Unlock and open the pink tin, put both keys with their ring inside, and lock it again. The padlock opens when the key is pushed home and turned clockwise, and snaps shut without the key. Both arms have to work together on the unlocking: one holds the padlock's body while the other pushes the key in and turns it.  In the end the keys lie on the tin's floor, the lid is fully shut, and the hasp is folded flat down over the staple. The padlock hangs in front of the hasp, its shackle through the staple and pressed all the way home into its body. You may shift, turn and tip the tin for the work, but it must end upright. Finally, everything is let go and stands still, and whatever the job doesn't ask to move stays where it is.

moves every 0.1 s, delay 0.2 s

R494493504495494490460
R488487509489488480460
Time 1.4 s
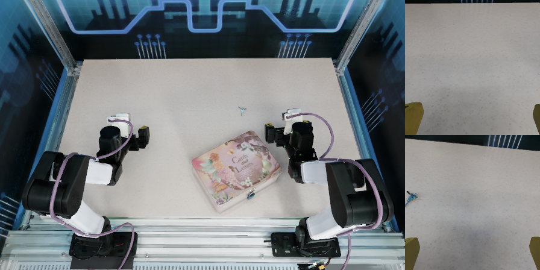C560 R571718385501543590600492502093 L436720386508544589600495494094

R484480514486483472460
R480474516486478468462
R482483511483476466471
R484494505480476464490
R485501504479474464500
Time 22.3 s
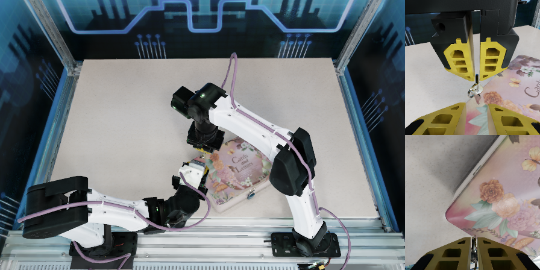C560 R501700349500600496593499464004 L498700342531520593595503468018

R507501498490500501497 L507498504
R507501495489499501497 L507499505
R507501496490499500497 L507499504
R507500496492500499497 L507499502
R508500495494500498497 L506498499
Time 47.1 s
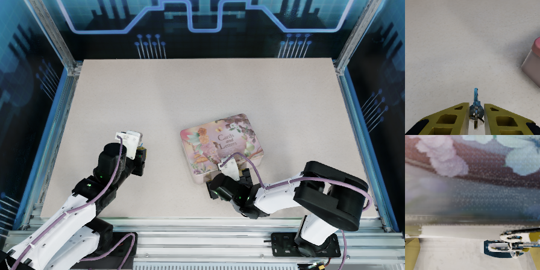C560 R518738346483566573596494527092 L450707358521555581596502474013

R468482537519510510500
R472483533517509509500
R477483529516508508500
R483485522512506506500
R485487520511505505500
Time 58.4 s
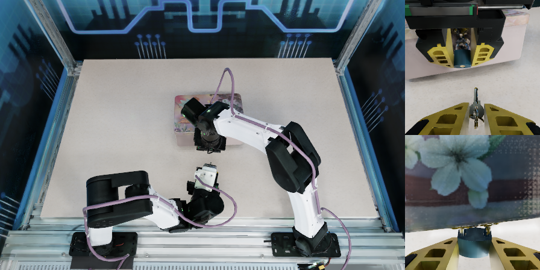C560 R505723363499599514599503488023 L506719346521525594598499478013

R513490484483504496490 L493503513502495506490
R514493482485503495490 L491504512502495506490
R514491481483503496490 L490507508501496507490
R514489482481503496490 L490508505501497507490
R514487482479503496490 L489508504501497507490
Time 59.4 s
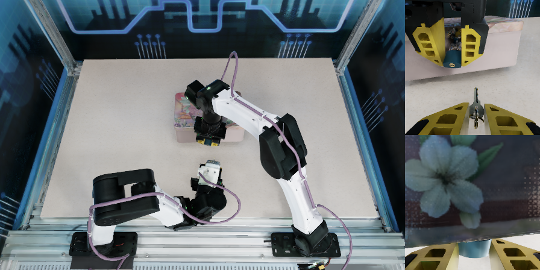C560 R504719365495599491598503481023 L508717349519523595598499480013

R513494480491500495490 L493506499500499504490
R512494482492500495490 L495506499500499504490
R511496484493500495490 L496504499
R510496487494500496490 L498502500
R507497491496500497490
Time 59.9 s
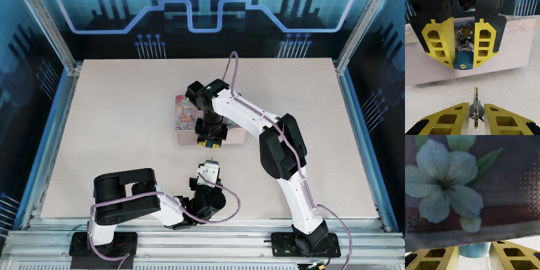C560 R506718362497599486598500481023 L506719350517523596598503482013

R505498494498500498490
R503499497
R501499499
hold
hold
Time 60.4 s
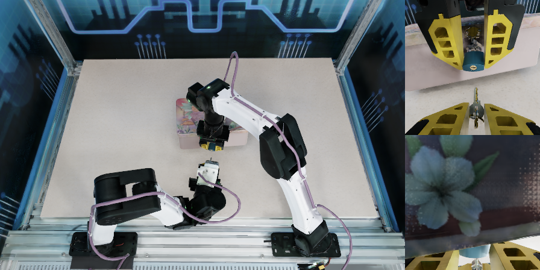C560 R507717360500598482598497481023 L506719350516523596598503482013

L500499503
L501499506
L501498508
L502498509
L505497509
L507497509499503497490
L509497507499503496490
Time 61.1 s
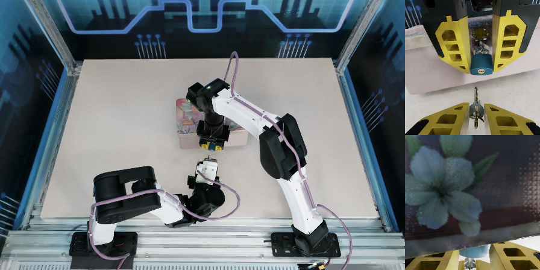C560 R507717360500598482598497481023 L504719352513523596599506485013

L511496504499503496490
L512496502500504496490
L512496501500504496490
L512495501500503495490
L511495501500503495490
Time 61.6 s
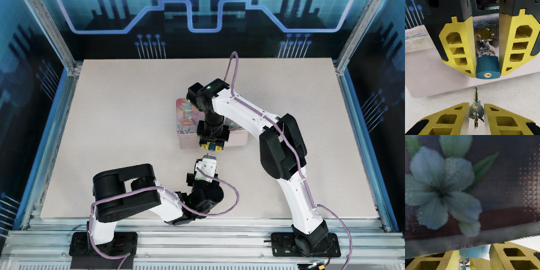C560 R508717359500598482598496481023 L503720354513524596599508485013

R500498501 L511494501500502495490
R499498501 L509494501500502495490
R499498501 L506496501500501496490
R499498501 L502498500
R499498501
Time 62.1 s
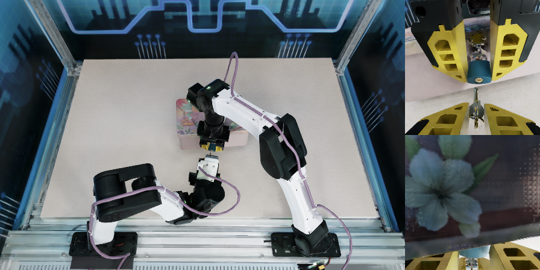C560 R508717359500598482598496481023 L506719354516524596598504482013

R499498501
R499498501
R499498501
hold
hold
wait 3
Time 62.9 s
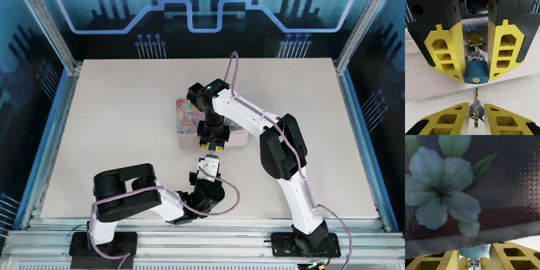C560 R508717359500598482598497481023 L506719354517524596598503482013

L501500503
L501500505
L502500506
L502501505
L502502504
L502503503
L502504502
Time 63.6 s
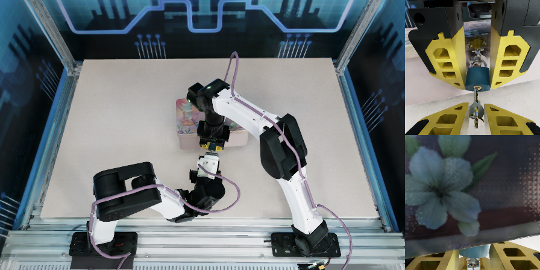C560 R508717359500598482598497481023 L506717356516523596599501483013

L501504502
L501504501500501503490
L500504500500501503490
L500504500500501503490
L500504500500501503490
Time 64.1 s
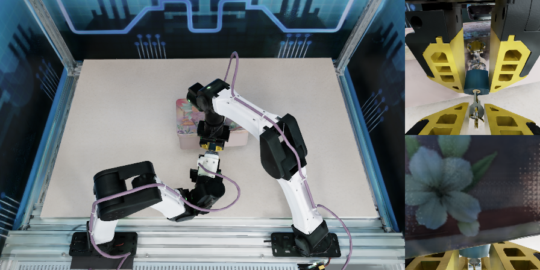C560 R508717359500598482598497481023 L507717357516523596599500483013

L500504500500501503490
L500504499
L500504499
L499504499
L500504499
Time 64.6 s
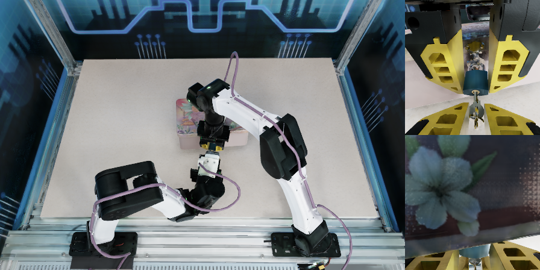C560 R508717359500598482598496481023 L507717357516522596599501483013

L499504499
L499504499
L499504499
L500503499
L499503499
L499503499
L499503499
L499503499
L499503499
L499503499
L499503499
L499503499
L499503499
L499502499
L500501501
L500499503
L500499506
L501499509
L502499512
L503498512
R501499497 L503498510
R501499495497500500490 L502498511
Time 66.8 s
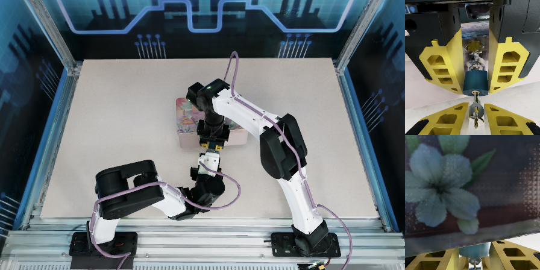C560 R508717361500599485598497481023 L507718359516523596599502483013

R500499494497500500490 L502497512
R500499494497500500490 L501497511
R500499493497500500490 L501498509
R500499493497500500490 L501499506
R500499493497500500490 L500499506
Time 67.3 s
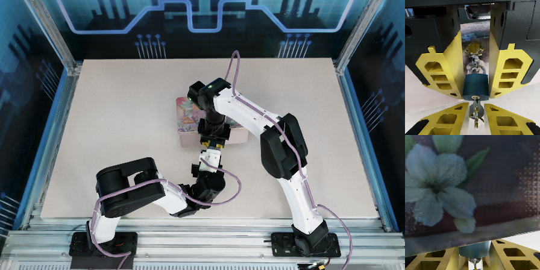C560 R508717362500599485598497480023 L507717361516523596598503483013

R500500494497500500490 L500499506
R500499494497500500490 L500499505
R500499494 L500499505
R500499494 L500499505
R500500495 L500499505
R500500496 L500499505
R500500496 L500499505
R500500496 L500498506501499507490
R500500496 L500497506502499515490
R500500496 L500497506504498521490
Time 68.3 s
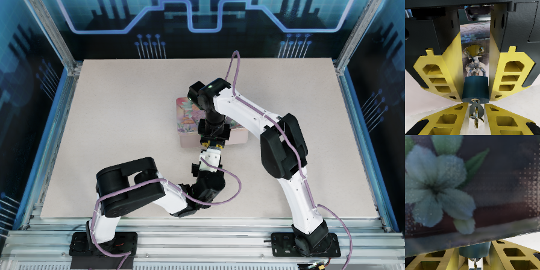C560 R508717361500599484598497480023 L508717361516523596598503483013

R500501495 L500497505504497524490
R500501494 L499498505505497526490
R500501494 L499498504505497527490
R500501494 L499498504505497527490
R500501494 L499498504505497527490
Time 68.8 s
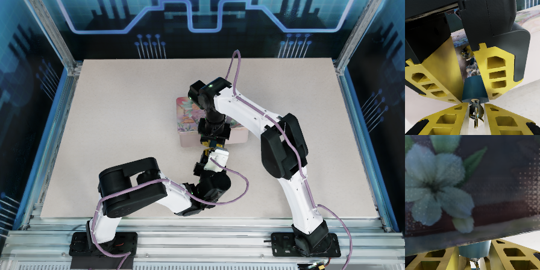C560 R508717362499599485598498480023 L508718361508521597594531486013

R500501494 L499498504505497527490
R500501494 L499498504505498527490
R500501494 L498498504504498526490
R500501494 L498498504504497526490
R501501495 L499498505505497526490
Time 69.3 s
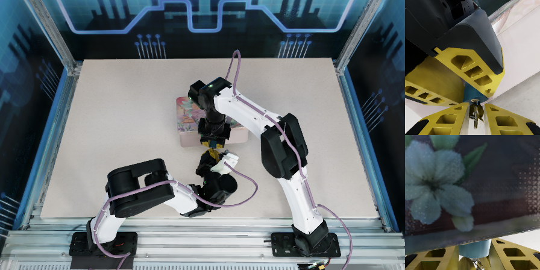C560 R508717362499599484598498480023 L508718361499516599579561491013

R501501495 L499498505505497526490
R501501495 L499498505504498518490
R501501495 L499498505502499511490
R501501495 L499498505501499505490
R501501495 L499498505
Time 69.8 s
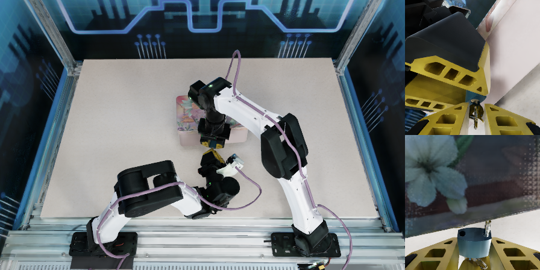C560 R508717362499599484598498480023 L507719361493511599559581496013

R501501495 L499499505
R501501495 L499498505
R501501495 L499499505
R501501495 L499499505
R501501495 L499499505500500490490
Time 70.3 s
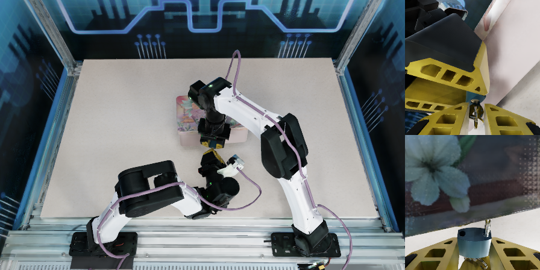C560 R508717362499599484598498480023 L507719361493511599556582495013

R501501495 L500499505498500483490
R501501495 L500499505497501476490
R501501495 L500498505496502472490
R501502495 L500498505495503471490
R501502496 L500498505494504470490
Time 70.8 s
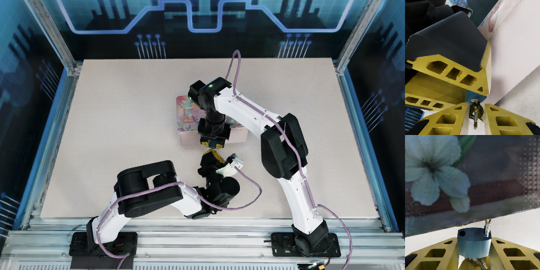C560 R508717362499599484598498480023 L507718361494512599568573495013

R500502496 L500498505493504470490
R500502496 L500498505493504469490
R500502496 L500498506493504469490
R500502496 L500498506494504469490
R500502497 L500498505494503469490
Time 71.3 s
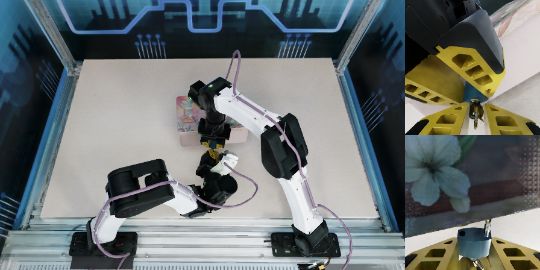C560 R508717361499599484598498480023 L508718361502518598587548489013

R500502497 L500498505494503469490
R500501497 L500499502493504468490
R500502496 L499499500493504468490
R500501497 L499499500495503476490
R500502497 L500498501496502484490
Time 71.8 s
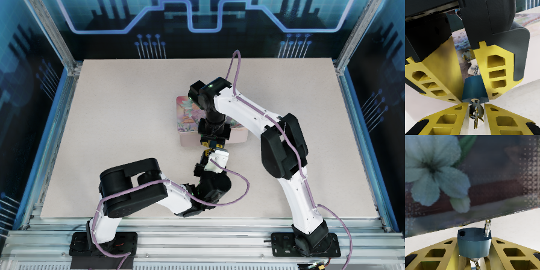C560 R508717361499599483598497480023 L508717361511522597597517485013

R501502499 L500498502498502490490
L499498502498502493490
L499499502498502495490
L499499503498502496490
L499499503498502496490
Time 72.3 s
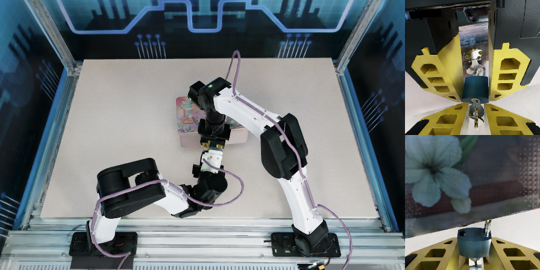C560 R508717361499599483598497480023 L508717360514522597599507484013

L499499503498502496490
L498497500498502496490
L498495497498502496490
L497495491498502496490
L496496486499501497490
R501502501 L495496483
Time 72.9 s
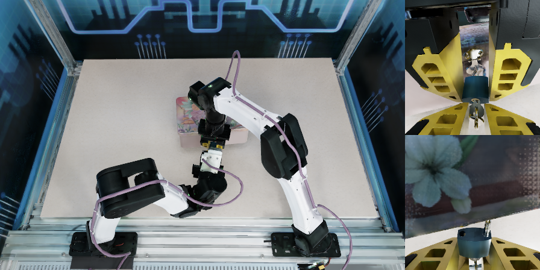C560 R508717360499598482598497480023 L507717360515522596599505484013

R501502504 L494497483
R501503508 L493498484
R501503512504501500490 L494499488
R501504514505501500490 L494499488
R502504515506501500490 L494500486
